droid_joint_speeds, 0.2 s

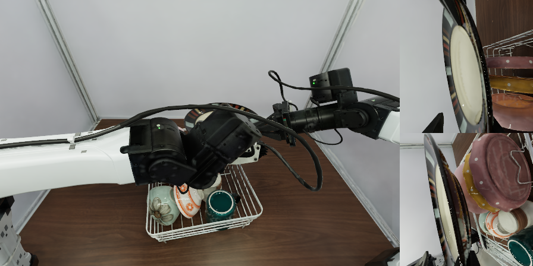R joints 23 78 67 -26 -42 68, 302 -150 275, 29 85 -44, -21 -39 -89, 4. L joints -76 109 105 -38 -54 52, 249 -36 296, 89 -23 -40, -39 8 -92, 42. Camera -87 5 582, 77 0 -63, 0 -100 0

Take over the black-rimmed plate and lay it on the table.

[0.00, -0.03, 0.05, 0.09, -0.04, 0.00, 1.00, -0.15, -0.08, 0.00, -0.27, -0.09, -0.21, 0.41]
